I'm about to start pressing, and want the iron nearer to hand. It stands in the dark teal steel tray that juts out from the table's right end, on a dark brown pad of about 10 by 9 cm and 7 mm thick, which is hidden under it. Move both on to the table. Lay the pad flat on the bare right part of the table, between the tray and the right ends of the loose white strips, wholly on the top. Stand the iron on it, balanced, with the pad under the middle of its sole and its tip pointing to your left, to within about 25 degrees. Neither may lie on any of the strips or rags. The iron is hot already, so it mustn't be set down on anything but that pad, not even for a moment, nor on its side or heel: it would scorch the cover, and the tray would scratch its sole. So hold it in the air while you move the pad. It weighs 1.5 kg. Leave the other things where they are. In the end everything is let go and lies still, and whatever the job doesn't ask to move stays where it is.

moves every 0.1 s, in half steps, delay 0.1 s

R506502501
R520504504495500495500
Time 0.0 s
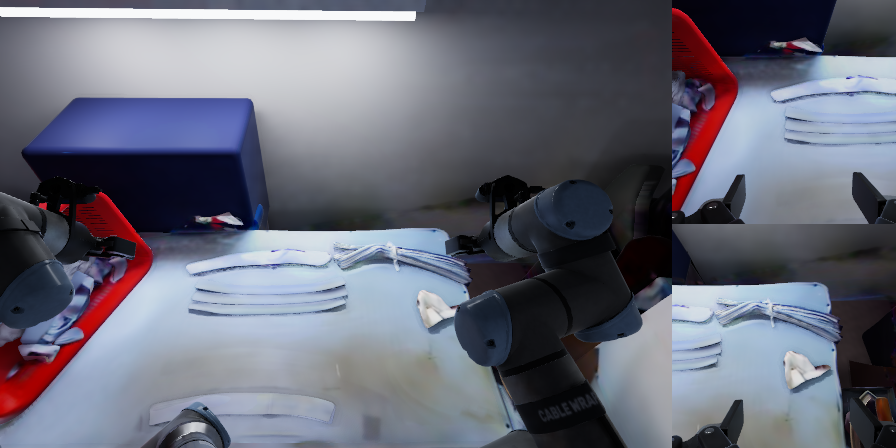C544 R573636370497587549600500505088 L390637362500588548600497505087

R541510509487498492500
R571516513477498487500
R603522515470496484500
R633532514461494485500
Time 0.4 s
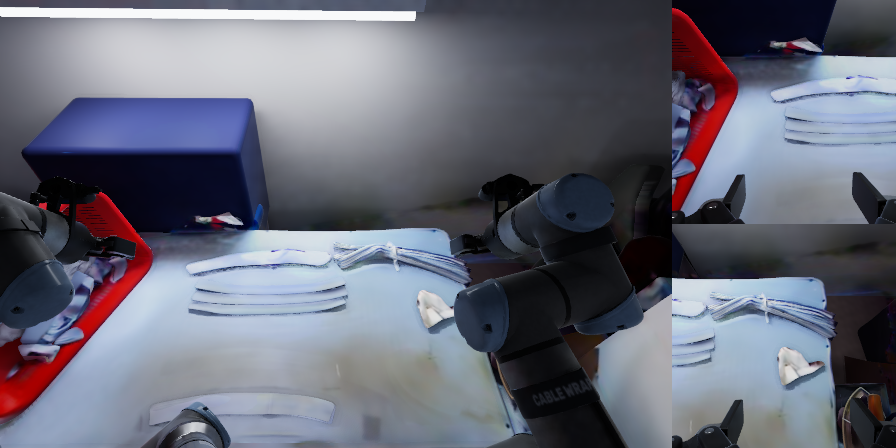C544 R578637371500589545600497506088 L390637362500588548600497505087

R664540508453494488500
R692548499448492494500
R715556486445492501500
R733564470444490511500
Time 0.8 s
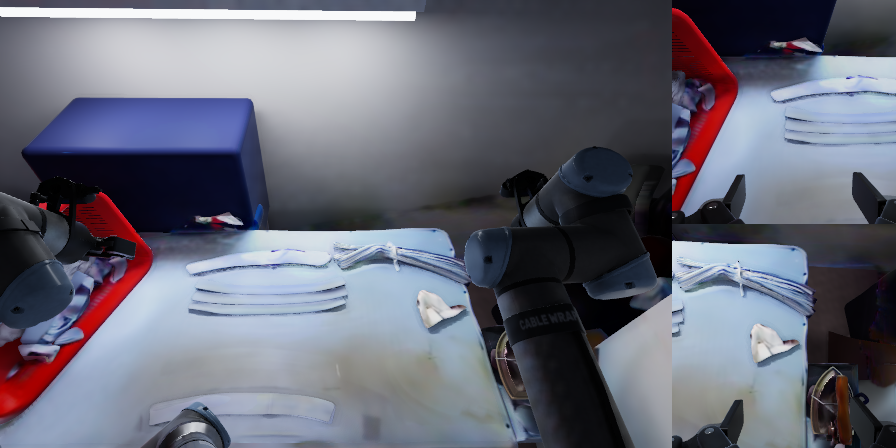C544 R596642373504596528599493509088 L390637362500588548600497505087

R746572449447490522500
R693556455461494521500
R695560439466494528500
R693562423474496533500
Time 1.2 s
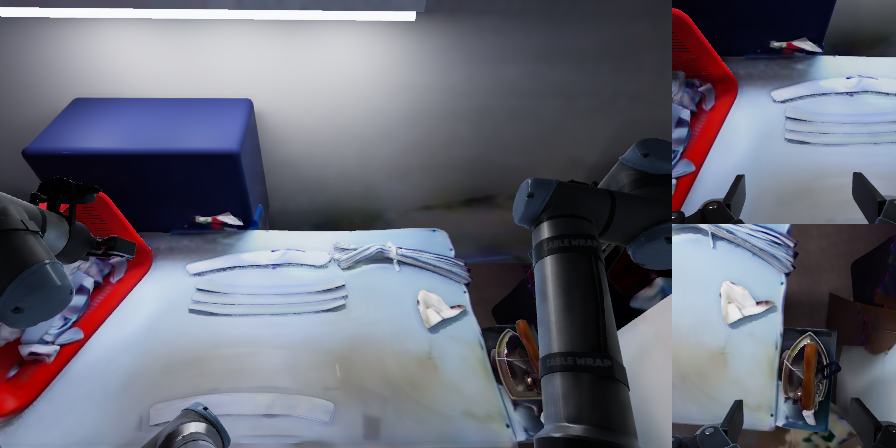C544 R623649368498600507599501513088 L390637362500588548600497505087

R701568404477496540500
R703572388483498542500
R690570382489500543500
R665564383495502540500
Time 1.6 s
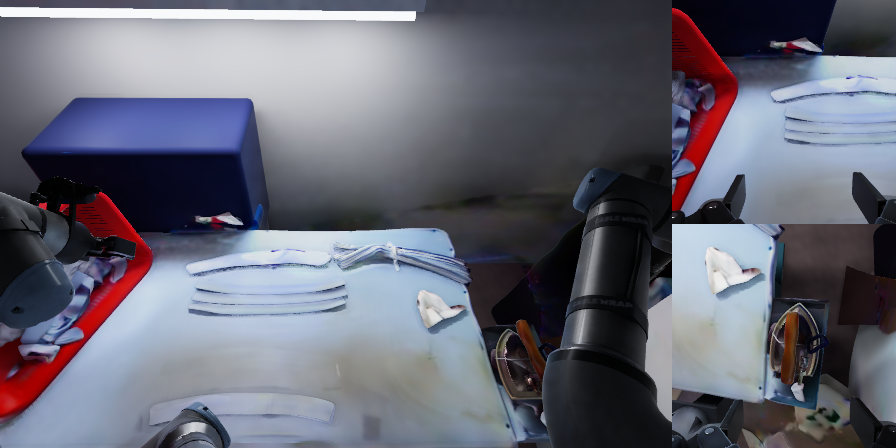C544 R646657358483599496598517514088 L390637362500588548600497505087

R635554398498502534500
R598540421501502526500
R563526447502502516500
R536514468501500510500
